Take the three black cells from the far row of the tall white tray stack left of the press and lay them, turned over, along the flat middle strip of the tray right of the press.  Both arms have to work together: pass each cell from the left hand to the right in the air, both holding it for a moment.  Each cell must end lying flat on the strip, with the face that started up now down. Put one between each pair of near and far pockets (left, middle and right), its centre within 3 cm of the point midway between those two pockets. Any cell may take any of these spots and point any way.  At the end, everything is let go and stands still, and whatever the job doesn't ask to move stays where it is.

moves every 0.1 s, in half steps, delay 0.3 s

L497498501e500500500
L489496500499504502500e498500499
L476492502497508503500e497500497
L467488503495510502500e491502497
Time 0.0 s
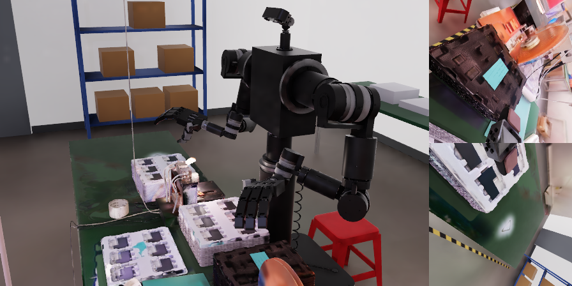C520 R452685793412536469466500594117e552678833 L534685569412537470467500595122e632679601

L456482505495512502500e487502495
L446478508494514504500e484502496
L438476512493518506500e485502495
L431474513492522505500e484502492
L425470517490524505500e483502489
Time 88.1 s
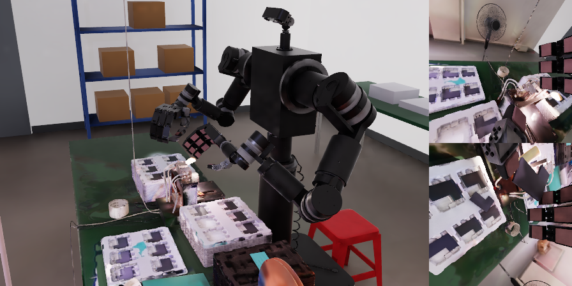C520 R450669745555542428418515445062e520672843 L492666655512580558585522452082e587667564

R463592567502516501500 L496552447514490462500e504490478
R463600548500514500500 L494570464514490462472e502496490
R465608536501512498500 L493586478513492464472
R479592522501508498500 L493598506510494472500
R490574509 L490604528508494479500
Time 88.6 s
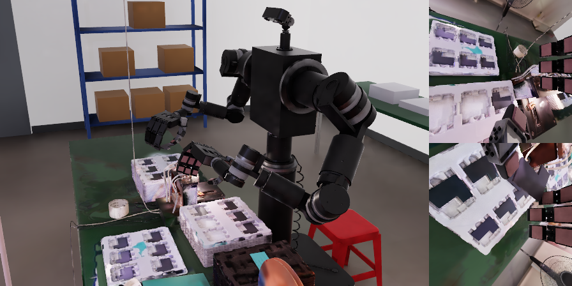C520 R440689768538547420408512463062e534671852 L491679640533562571592494462067e589665560

R497556503 L491588535504498489500
R500540500 L490568535502500494500
R501520498 L492550529
L494536521
R500500500500502500533 L498516512
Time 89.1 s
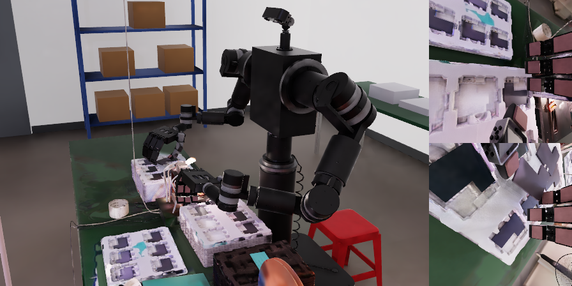C520 R435711773534547419406513468062e533673846 L489704643541550576591478465054e587668567

R500500500500502500533 L501502504
R502500501500500500508
hold
hold
hold
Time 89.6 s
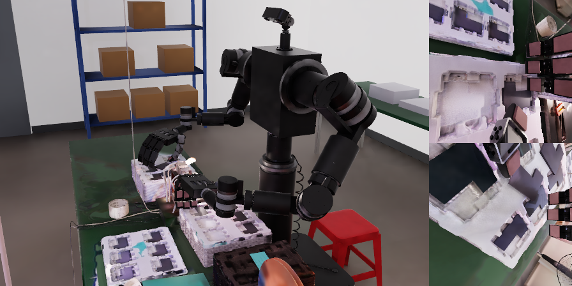C520 R435712773534547418406513468094e534673845 L488711647541549577591477465054e584670572

R502498501
R502496501
R502480501
R504464501
R504438501
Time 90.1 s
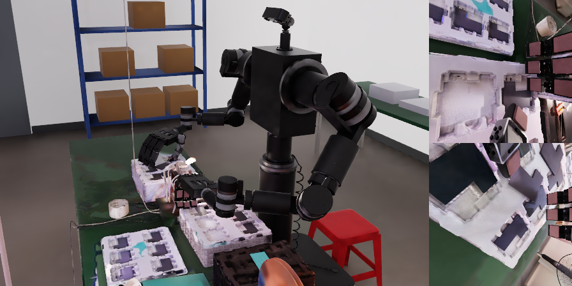C520 R436712773534547418406513469093e534673846 L488711647541549577591477465054e584670572

R502416501
R499422502
R499430502
R500462500
R499494502
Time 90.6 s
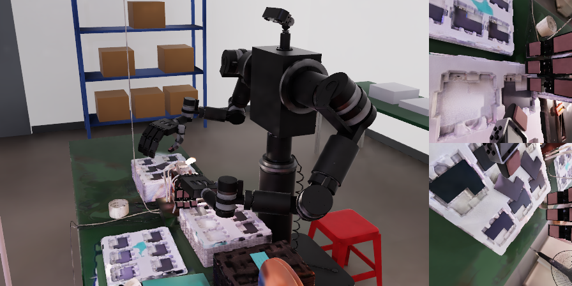C520 R436696773534546418406513469093e535671850 L488711647541549577591477465054e584670572

hold
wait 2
R546476489506486496500
R593452479510470491500
R601450479512468491500
R599452481512468491500
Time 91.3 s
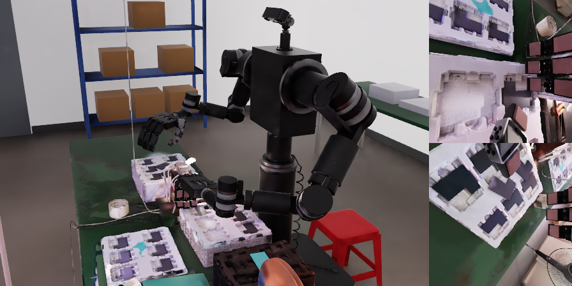C520 R438688772536547419407514467093e534669854 L488711647541549577591477465054e584670572

R598454472511468493500
R595454462511468493500
R590462446511470493500
R582468432510470495500
R574478419508472495500
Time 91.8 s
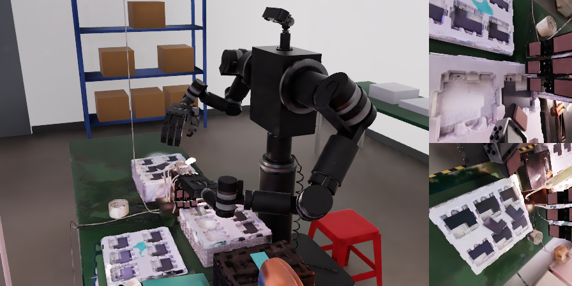C520 R466675765563549440423527442093e529664863 L488711647541549577591477465054e584670572

R564484406508474495500
R559492398508476495500
R552498393505480498500
R555510397503482497500
R557518397503484497500
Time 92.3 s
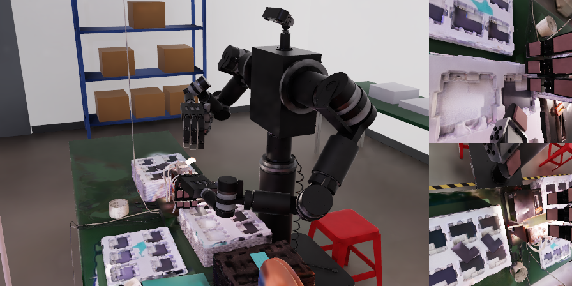C520 R488669744580548464443540428093e513668851 L488711647541549577591477465054e584670572

R559528402503488497500
R560538407503490497500
R562550412501492496500
R562558416
R564564423
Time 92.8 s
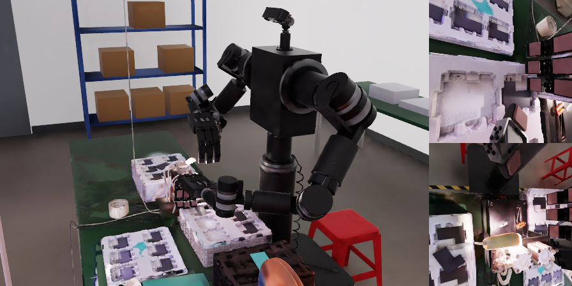C520 R503675716585547478455544422093e507674824 L488711647541549577591477465054e584670572

R563568425
R561574431
R561578433
R545570453
R527564472
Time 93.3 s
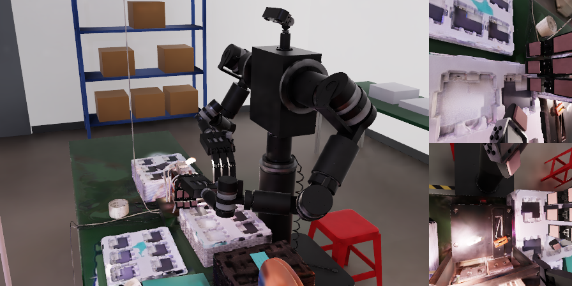C520 R519692694586546479457545421093e520679809 L488711647541549577591477465054e584670572

R513554488
R504540499
R502528501
R502520501
R502516501
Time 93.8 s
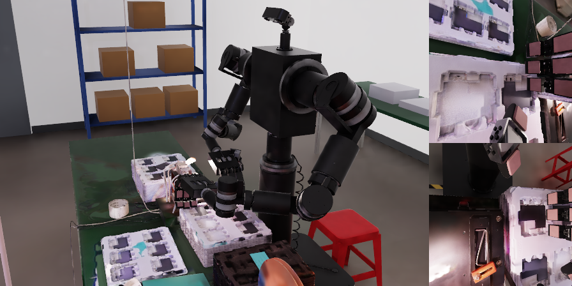C520 R527710684586546480458545421093e528680804 L488711647541549577591477465054e584670572

R502514501
R500508500
hold
hold
hold
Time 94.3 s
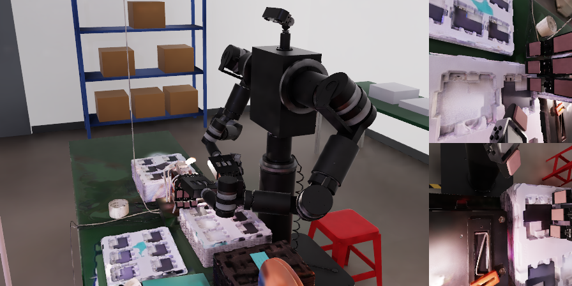C520 R527714684587546480458545421093e528680805 L488711647541549577591477465054e584670572

L500506500
L499512502
L499512502
L499510502500502500500
L499510502
L497506501
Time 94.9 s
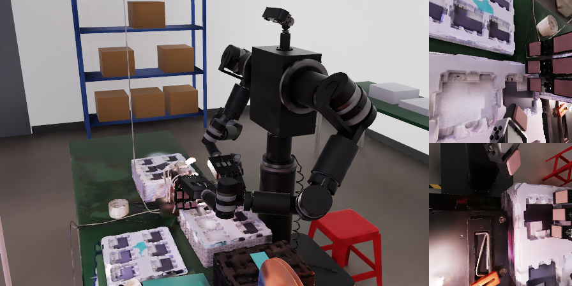C520 R527714684587546480458545421093e528680805 L488712647541549577591478465054e584670573

L500504500
L500506500
L500508500
L500506500
L500506500
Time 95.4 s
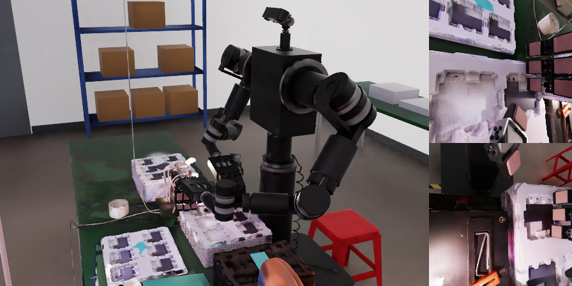C520 R527714684587546480458545421093e528680805 L487714647542549576591478465054e583670574

L500506500
hold
L502504501
L504504501
L504504501
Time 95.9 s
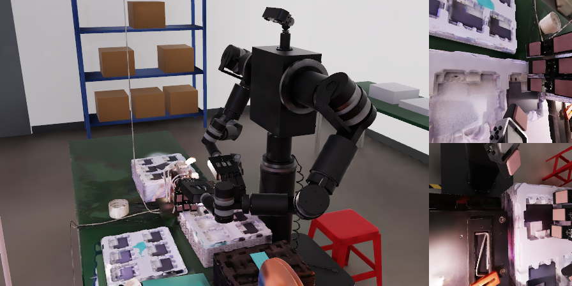C520 R527714684587546480458545421093e528680805 L487716647542549576591478465054e583670574

L502504501
L504502501
L506500502
L504502501
L504502501
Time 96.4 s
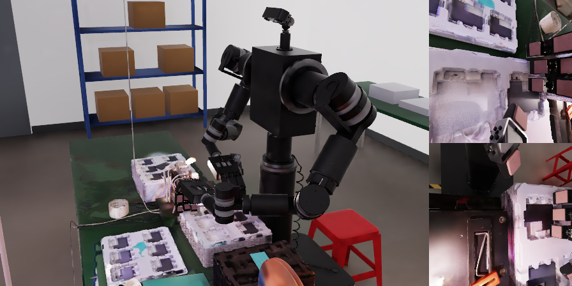C520 R527714684587546480458545421093e528680805 L488717648542549576591478465054e583670574

L506500500
L506500500
hold
hold
hold
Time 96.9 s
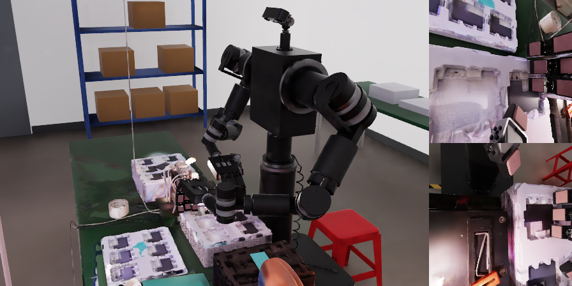C520 R527714684587546480458545421093e528680805 L488717648541550576591478465054e584670574

hold
L504496501
L504488501
L504484501
L504484501
L506484502
L508484503
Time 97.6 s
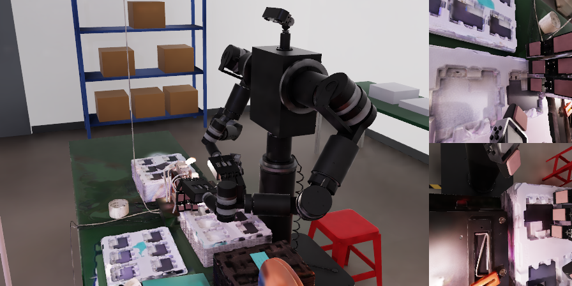C520 R527714684587545480458545421093e528680805 L489715648541550576591478465054e585670574

L509488503
L511490504
L513492505
L517496506
L519498507
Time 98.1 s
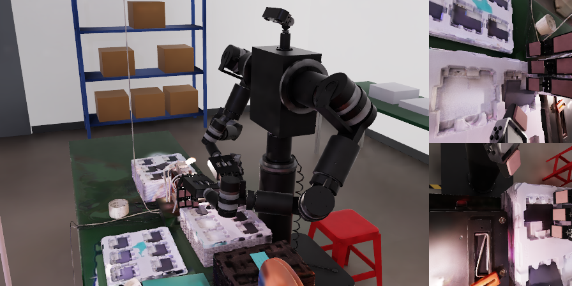C520 R527714684587545480458545421093e528680805 L490711648541550576591478465054e587670572

L517498506
L511498504
L511500504
L508500503
L504500501
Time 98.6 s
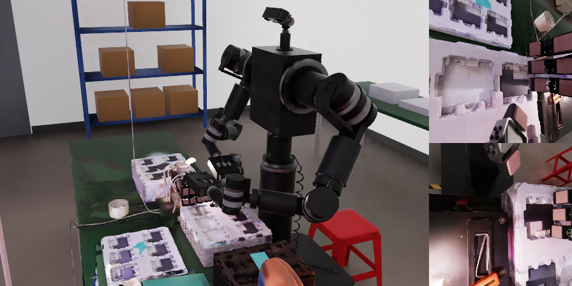C520 R527714684587545480458545421093e528680805 L494710650542549576591478464054e590671571

hold
hold
hold
hold
L495494490500500500517
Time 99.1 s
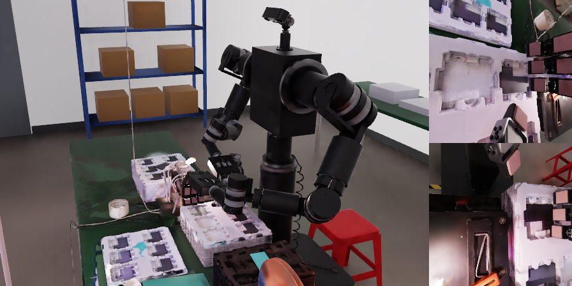C520 R527714684587545480458545421093e528680805 L495709651542549576591478464054e591671571

L492488480500500500517
L491488478500500500505
L491488478
L494492487
L491498490499500502509
L488498487500500500509
L488496485
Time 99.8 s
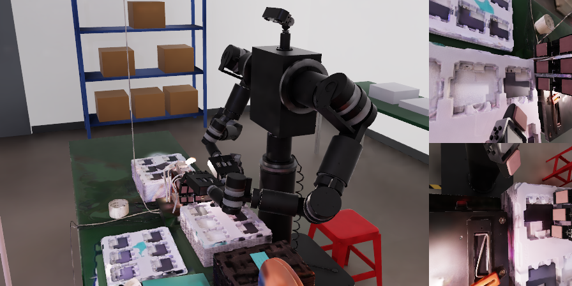C520 R527714684587545480458545421093e528680805 L494707646542549576591477464071e590670568

L488496487
L487500495499500502487
L489504502499500502487
L490506505
L492504504
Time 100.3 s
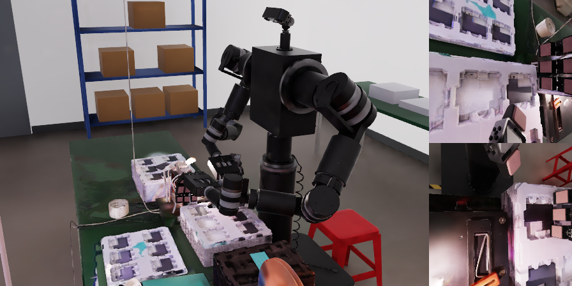C520 R527714684587545480458545421093e528680805 L491707643542549576591478464072e587669568

L496502505500500500487
L497504508500500500487
L497504508
L498504506
L498504506
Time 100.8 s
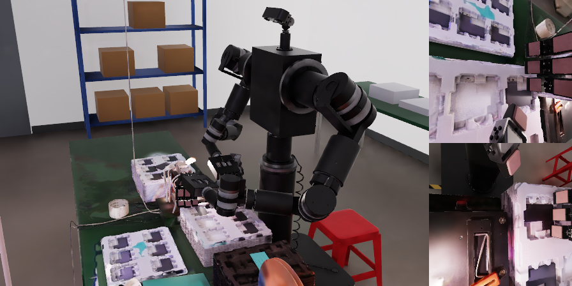C520 R527714684587545480458545421093e528680805 L489708644542550576591478465053e586669569

L498502506
L498502506
L499502504
L499502504
L497502503
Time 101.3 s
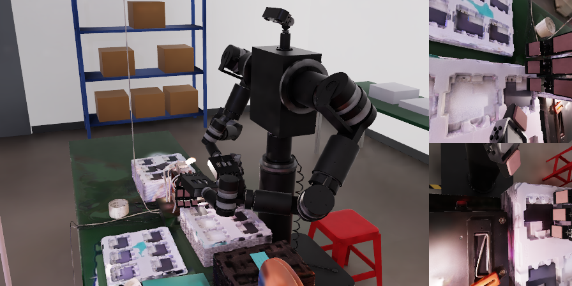C520 R527714684587545480458545421093e528680805 L488709645542550576591478465053e585669570

L497502503
L499502504
L499502502
L499504502
L499504504
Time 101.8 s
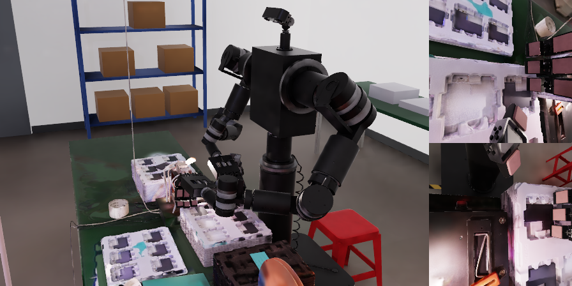C520 R527714684587545480458545421093e528680805 L488709646542550576591478465053e584669571

L499502504
L499502504
L499504504
hold
hold
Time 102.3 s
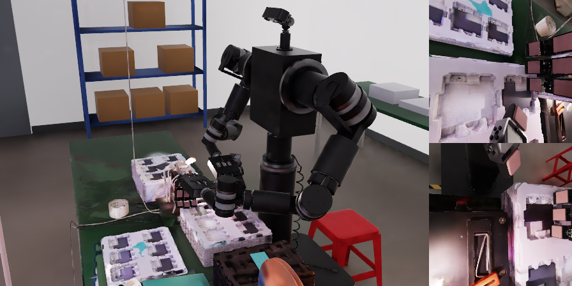C520 R527714684587545480458545421093e528680805 L488710647542550576591478465053e584669572

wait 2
L500504500
L500510500
L502512501
L502510501
L500508500
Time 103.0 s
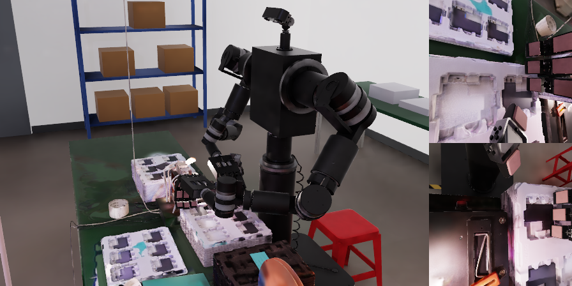C520 R527714684587545480458545421093e528680805 L487711647542550576591478465053e584670572

L500508500
L502508501
L502506501
L500506500
L500506500
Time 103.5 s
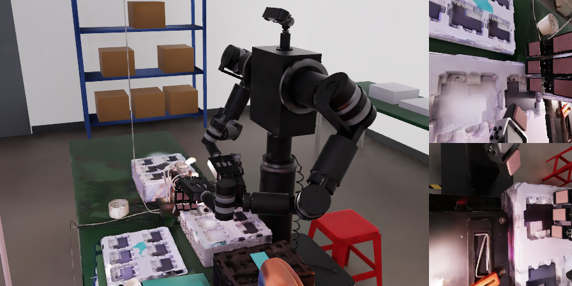C520 R527714684587545480458545421093e528680805 L487714647542550576591478465053e583670573

L500506500
L500506500
L501504503
L502504501
L502506501
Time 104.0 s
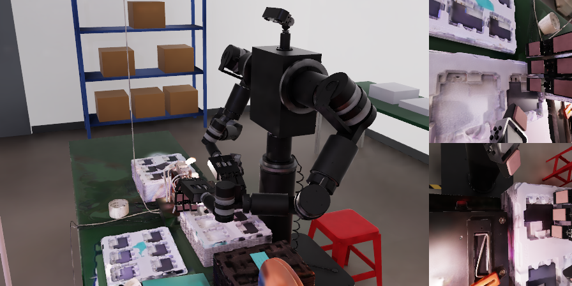C520 R527714684587545480458545421093e528680805 L487715647542550576591478465053e583670574

L504504501
L504502501
L504502501
L506502502
L504502501
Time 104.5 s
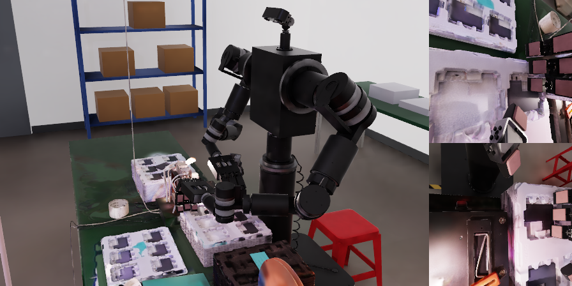C520 R527714684587545480458545421093e528680805 L488716648542550576591478464053e584670574

L503502499
L504500499
L502500501
hold
hold
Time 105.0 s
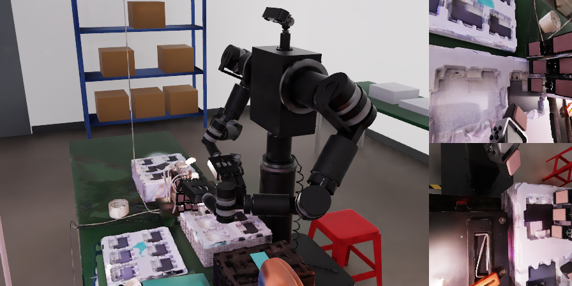C520 R527714684587545480458545421093e528680805 L489716648542550576591478465053e584670574

hold
L502494501
L504488501
L504486501
L504486501
L504484501
L506484502
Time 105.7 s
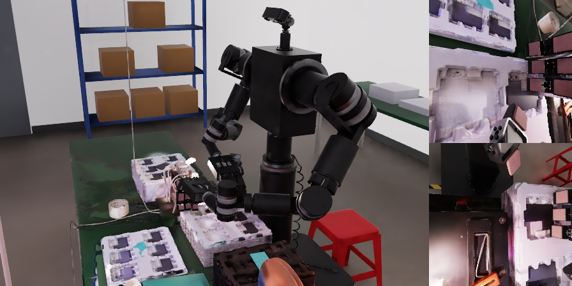C520 R527714684587545480458545421093e528680805 L489715648541550576591478465053e585670573

L504492501
hold
hold
hold
L506496502
